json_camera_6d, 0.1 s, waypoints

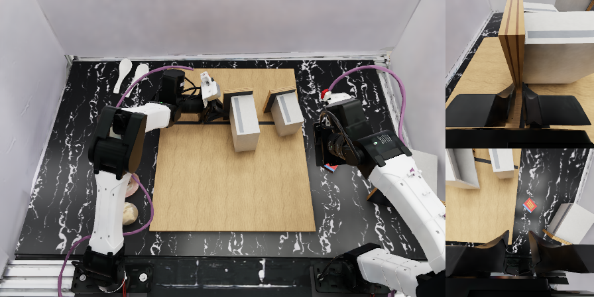R 264 12 887, 0 -11 99, 99 -15 -2, 45. L 7 -117 1114, 96 -2 29, 13 90 -40, 13. Camera 953, 0 -51 -86
{"right": {"position": [0.264, 0.012, 0.887], "rotation": [-0.150, -0.982, -0.112, 0.989, -0.149, -0.018], "gripper": 0.045}, "left": {"position": [0.007, -0.117, 1.114], "rotation": [0.252, -0.425, -0.869, 0.135, 0.905, -0.404], "gripper": 0.013}}

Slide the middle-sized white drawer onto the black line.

{"right": {"position": [0.294, 0.029, 0.877], "rotation": [0.035, -0.986, -0.165, 0.995, 0.049, -0.084], "gripper": 0.045}, "left": {"position": [0.019, -0.150, 1.141], "rotation": [0.296, -0.415, -0.860, 0.234, 0.905, -0.355], "gripper": 0.005}}
